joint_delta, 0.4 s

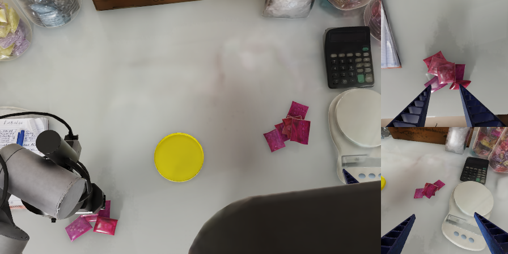R joints 50 -54 1 -132 -17 10 -69, 240 -318 155, 78 21 -58, 26 -97 0, 103. L joints -8 38 -19 -117 36 100 61, 239 254 66, 0 0 -100, -9 -100 0, 51. Camera 132 44 919, 28 -4 -96, -13 -99 0

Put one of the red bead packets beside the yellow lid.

L490498467562491439432460
